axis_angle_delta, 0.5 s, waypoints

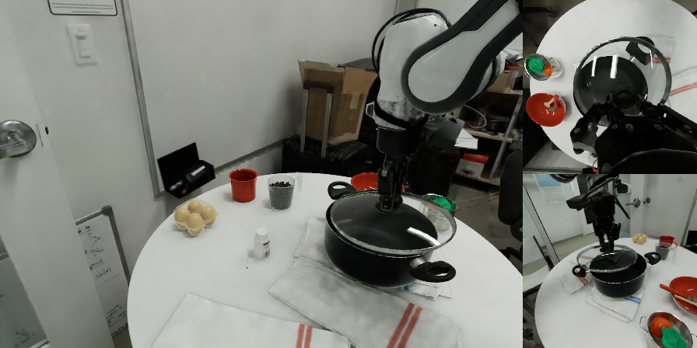R 556 -94 185, -10 0 -99, 4 100 -1, 47. Camera 453 513 525, 52 -73 -45, -81 -59 1

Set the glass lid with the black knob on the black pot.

position: 0.3 -2.1 0.1; rotation: 0.31 -0.88 0.35 3.6; gripper: 0.7
